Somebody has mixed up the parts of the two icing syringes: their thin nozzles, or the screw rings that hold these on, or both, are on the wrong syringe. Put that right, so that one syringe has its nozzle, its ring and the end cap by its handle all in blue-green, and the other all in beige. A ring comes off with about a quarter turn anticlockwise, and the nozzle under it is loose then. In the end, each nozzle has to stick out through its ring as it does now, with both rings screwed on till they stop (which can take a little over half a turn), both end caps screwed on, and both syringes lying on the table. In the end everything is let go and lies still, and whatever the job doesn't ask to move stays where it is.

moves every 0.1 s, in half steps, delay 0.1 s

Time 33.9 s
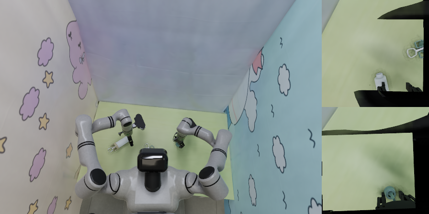C562 R535822354500600500551500414042e577725325 L454809354496600498537500407061e414704335

L557500471500538500500e535518508
L556502469500536500500
L558502469500536500500
L556502467500538500500
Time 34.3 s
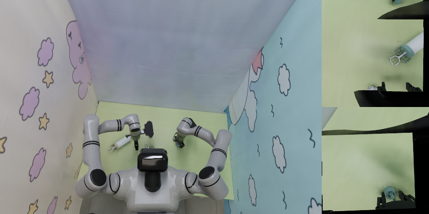C562 R535822354500600500551500414042e577725325 L465809348495600499511500401061e422707337

L556500469500538500500
L556500469500538500500
L556500469500538500500
L554502468500538500500
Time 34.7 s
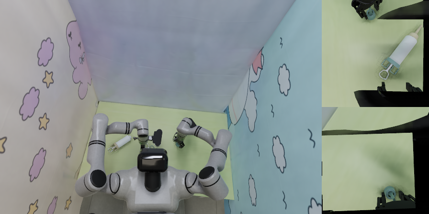C562 R535822354500600500551500414042e577725325 L477809342495600501483500401061e432707338

L554502470500536500500
L554502470500536500500
L556500469500538500500
R500486500 L552500470500534500500
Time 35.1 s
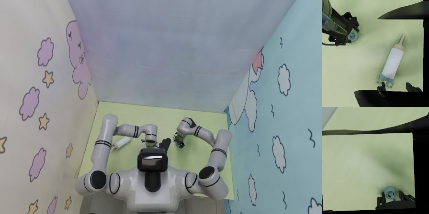C562 R535822354500600500551500414042e578725325 L488809336496600502457500410061e442708338

R500474500 L545500474500528500500
R502474501 L534502479500524500500
R504486501 L517500487500512500500
R502484501 L516500490500508500500
